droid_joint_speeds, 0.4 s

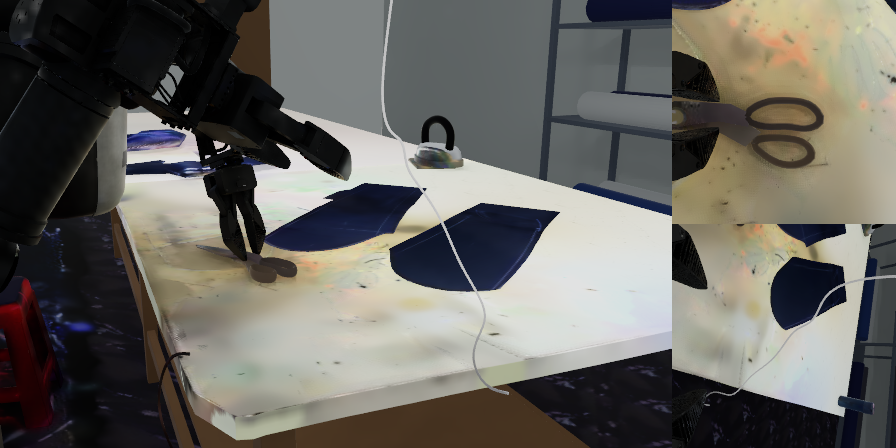R joints 21 -25 -72 -152 4 75 98, 269 -440 259, 76 32 -56, 39 -92 0, 92. L joints 85 137 68 -127 111 47 34, 305 43 23, 15 -31 -94, -90 -45 0, 24. Camera 10 -1135 397, 36 90 -26, 93 -37 0

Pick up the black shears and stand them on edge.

[0.00, 0.00, 0.00, 0.00, 0.00, 0.00, 0.00, 0.00, -0.01, 0.00, 0.01, 0.00, 0.01, 0.01, -0.01, 0.55]
